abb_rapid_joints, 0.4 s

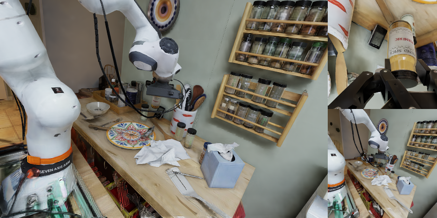R joints 3 -23 -4 -151 62 146 -98, 495 65 254, 48 50 -72, -74 67 -2, 43. Camera -87 -508 507, 70 61 -38, 70 -69 18
MoveAbsJ [3.3,-23.4,-4.1,-151.3,61.8,145.7,-98.2], vmax, fine, tool0;
g_MoveTo 42.6;

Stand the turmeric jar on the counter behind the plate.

MoveAbsJ [9.5,-16.2,13.4,-149.9,60.6,161.8,-78.2], vmax, fine, tool0;
g_MoveTo 27.6;
